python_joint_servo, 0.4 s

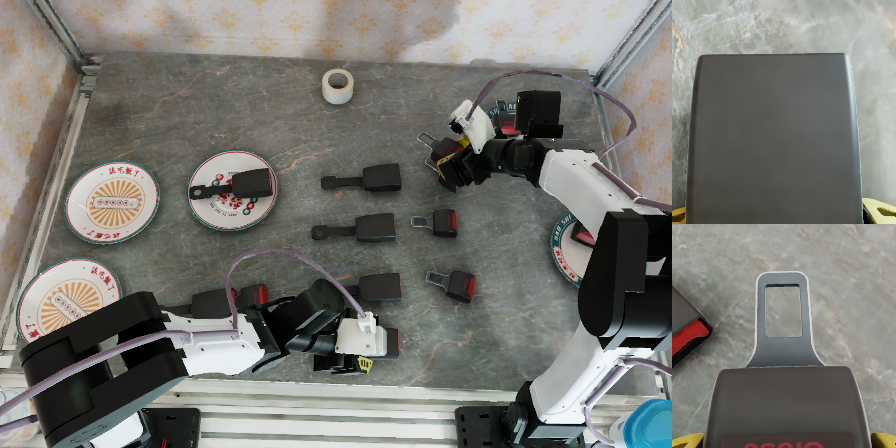R joints -2 111 74 -21 -31 -40, 467 -229 91, 48 50 -72, 73 -68 1, 53. L joints -57 104 35 22 23 23, 135 -63 13, -2 -74 -67, -100 2 0, 48. Camera 3 8 839, 40 -2 -92, -1 -100 2
right.servo_j([-0.027, 1.933, 1.292, -0.358, -0.535, -0.703])
right.gripper.move(0.053)
left.servo_j([-0.996, 1.807, 0.617, 0.386, 0.393, 0.402])
left.gripper.move(0.048)

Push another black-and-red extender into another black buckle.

right.servo_j([-0.179, 1.617, 0.984, -0.754, -0.762, -1.333])
right.gripper.move(0.012)
left.servo_j([-1.000, 1.795, 0.595, 0.414, 0.371, 0.380])
left.gripper.move(0.005)
